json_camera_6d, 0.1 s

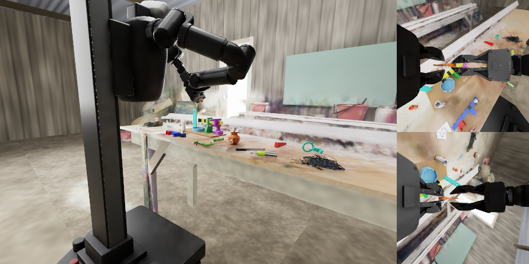R 18 -209 1300, 21 5 98, 84 -52 -15, 12. L 10 -232 1334, 54 84 8, -84 53 15, 28. Camera 258, 0 -98 -18
{"right": {"position": [0.018, -0.209, 1.300], "rotation": [-0.505, -0.850, 0.152, 0.837, -0.525, -0.154], "gripper": 0.012}, "left": {"position": [0.010, -0.232, 1.334], "rotation": [-0.083, 0.146, -0.986, -0.836, 0.529, 0.149], "gripper": 0.028}}

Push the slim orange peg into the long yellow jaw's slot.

{"right": {"position": [0.018, -0.209, 1.300], "rotation": [-0.504, -0.850, 0.151, 0.838, -0.524, -0.154], "gripper": 0.000}, "left": {"position": [0.010, -0.232, 1.335], "rotation": [-0.083, 0.147, -0.986, -0.835, 0.529, 0.149], "gripper": 0.000}}
